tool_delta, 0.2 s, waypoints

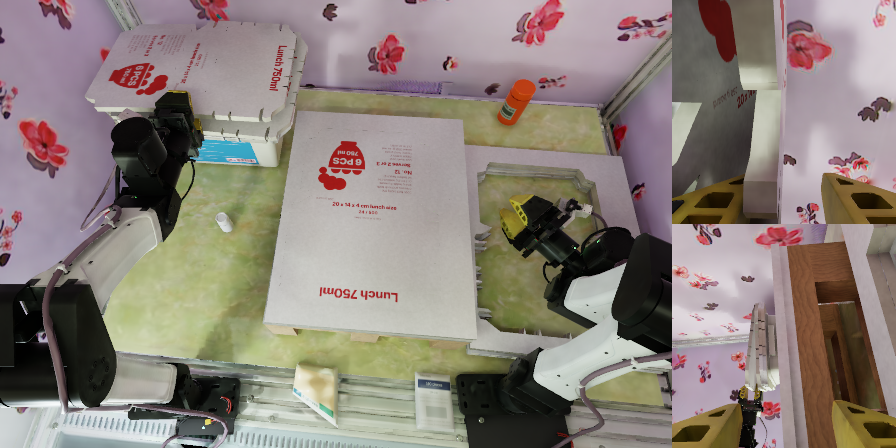R 332 682 346, -62 4 79, 0 100 -6, 43. L -281 550 497, 6 13 99, 0 -99 13, 30. Camera 803, -1 91 41, 100 2 0

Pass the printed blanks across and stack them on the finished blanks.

R500500500500500500499 L492497493501495501501
